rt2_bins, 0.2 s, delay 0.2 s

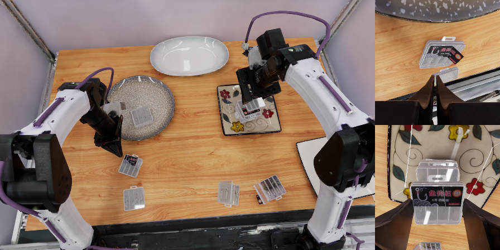R 447 -185 114, 29 14 -95, 30 -95 -5, 65. L 284 253 61, -19 -29 -94, 3 -96 29, 0. Camera 50 43 795, 40 -1 -91, -2 -100 0

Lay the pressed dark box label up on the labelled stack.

0 128 128 123 128 128 128 106 128 128 128 128 128 128 255
